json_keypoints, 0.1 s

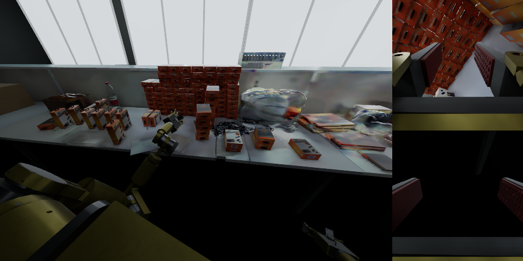R 560 -431 -223, 74 -2 -67, -2 -100 0, 83. L 715 462 203, 95 25 -16, 1 -55 -83, 40. Base. Head 25 33. Camera 50 25 587, 76 36 -55, 42 -91 -1
{"right": {"points": [470.8, -429.3, -142.5, 561.0, -379.9, -223.0, 558.6, -482.8, -222.9]}, "left": {"points": [600.7, 431.0, 221.7, 715.5, 445.0, 177.7, 714.9, 478.2, 227.7]}, "base": [0.0, 0.0, 0.000], "head": [0.436, 0.575]}

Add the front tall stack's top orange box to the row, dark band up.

{"right": {"points": [470.7, -429.4, -142.6, 561.0, -380.0, -223.0, 558.6, -483.0, -223.1]}, "left": {"points": [588.6, 374.9, 220.8, 703.8, 392.1, 179.2, 705.3, 413.2, 234.9]}, "head": [0.435, 0.574]}
